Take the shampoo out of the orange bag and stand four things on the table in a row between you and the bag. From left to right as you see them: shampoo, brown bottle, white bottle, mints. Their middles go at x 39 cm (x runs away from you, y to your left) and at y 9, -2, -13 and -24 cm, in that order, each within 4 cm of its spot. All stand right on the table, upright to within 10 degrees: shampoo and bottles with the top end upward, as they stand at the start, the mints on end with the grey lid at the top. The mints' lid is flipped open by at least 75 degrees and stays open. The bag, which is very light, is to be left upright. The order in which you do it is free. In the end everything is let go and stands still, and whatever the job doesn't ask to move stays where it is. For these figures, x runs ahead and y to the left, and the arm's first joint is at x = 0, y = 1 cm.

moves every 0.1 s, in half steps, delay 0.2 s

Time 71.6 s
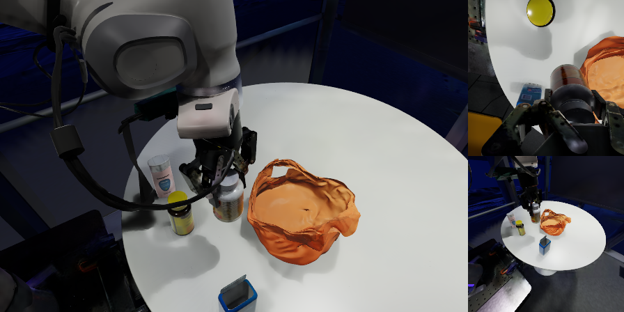C547 R495617326511598486574501568057e384511298

R476592466501486497490
R491576480499490498490
R503558489499494498490
R508546493
R513534494
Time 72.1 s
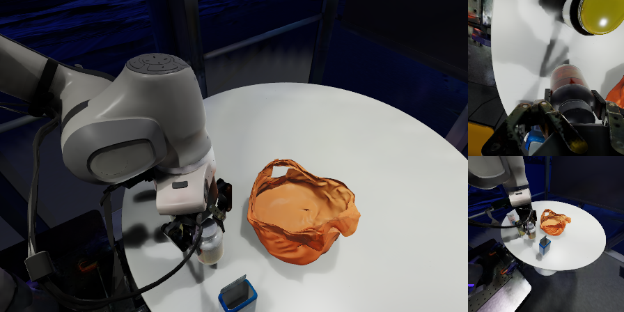C547 R488638320513599489569500573057e385511297

R513528494
R512520492
R512516492
R510508492
R510502492
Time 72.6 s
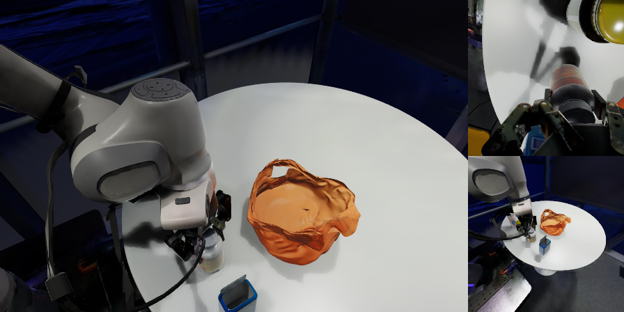C547 R489644320513599489568499573057e390511299

R508502493
R508502493
R508502493
R506502494
R505502496
R503502497
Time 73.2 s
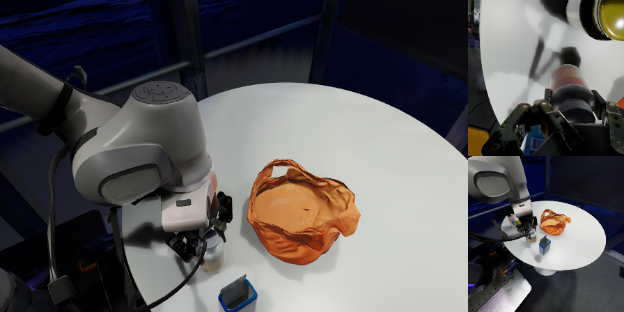C547 R489644320514598489568499573057e390511299

R503502497
R504502499
R501502497499500503521
R497502499501500502521
R496500499501500502521
